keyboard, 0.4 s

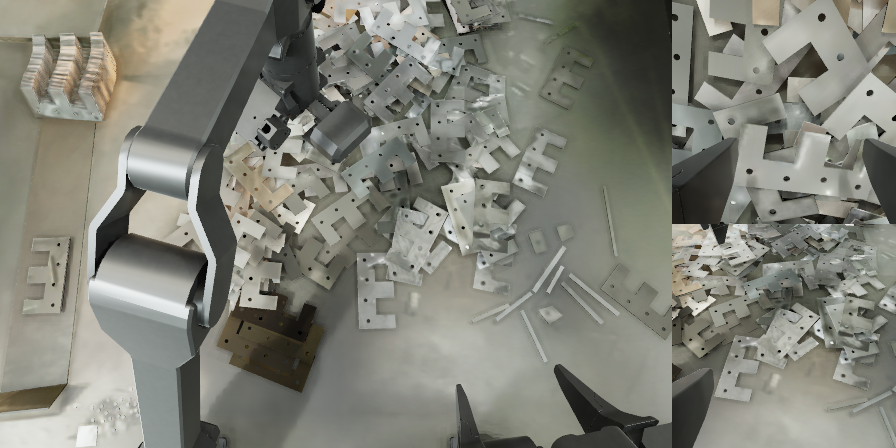R 154 407 -34, -16 56 81, 98 2 18, 86. L -40 525 277, 4 100 -3, -72 5 69, 59. Camera 615, 1 96 27, 100 -1 0

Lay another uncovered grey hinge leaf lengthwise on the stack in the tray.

L> d86 f16 s22 k1 e9
